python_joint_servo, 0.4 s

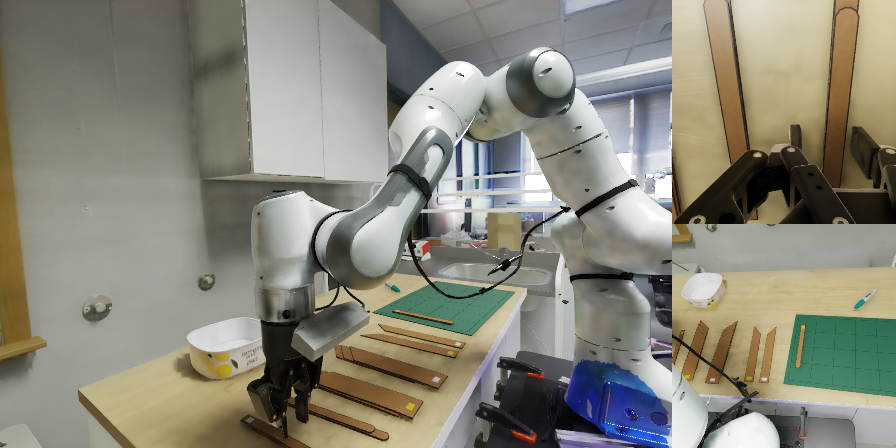R joints 36 25 14 -113 -9 137 54, 397 465 29, -1 0 -100, -2 100 0, 39. Camera 49 797 362, 60 -80 -7, -80 -60 -4
arm.servo_j([0.625, 0.439, 0.248, -1.980, -0.163, 2.385, 0.950])
arm.gripper.move(0.039)

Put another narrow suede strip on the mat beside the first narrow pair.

arm.servo_j([0.639, 0.483, 0.237, -1.944, -0.177, 2.399, 0.956])
